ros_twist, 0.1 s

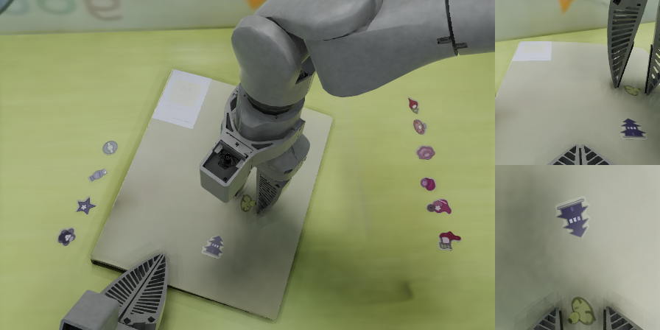R 456 26 27, 5 8 -100, 64 76 9, 31. L 362 147 28, 83 -37 -42, -41 -91 0, 0. Camera 34 55 817, 51 -3 -86, -6 -100 0

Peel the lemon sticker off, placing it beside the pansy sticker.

right_twist: {linear: {x: 0.000, y: 0.000, z: 0.000}, angular: {x: -0.06, y: 0.00, z: -0.03}}
right_gripper: {position: 0.027}
left_twist: {linear: {x: 0.000, y: 0.000, z: 0.000}, angular: {x: 0.00, y: 0.00, z: 0.00}}
left_gripper: {position: 0.000}
